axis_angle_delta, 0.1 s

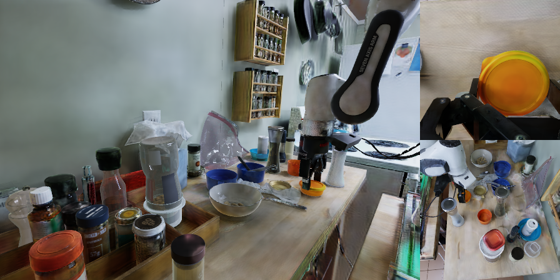R 312 14 28, -1 -1 -100, 8 100 -1, 79. Camera 97 734 314, 67 -71 -21, -73 -69 2

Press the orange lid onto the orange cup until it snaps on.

position: -0.2 0.3 1.2; rotation: 0.41 0.03 -0.91 1.1; gripper: 4.0
